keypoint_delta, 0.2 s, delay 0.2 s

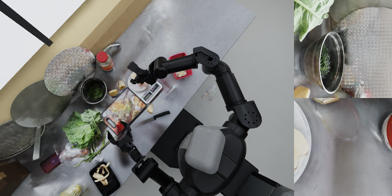R -92 1135 307, -41 87 28, 56 0 83, 61. L -219 1047 -43, -63 26 73, 75 0 66, 92. Camera 1191, 0 99 13, 100 0 0

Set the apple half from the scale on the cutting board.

R500472501503499505495499494
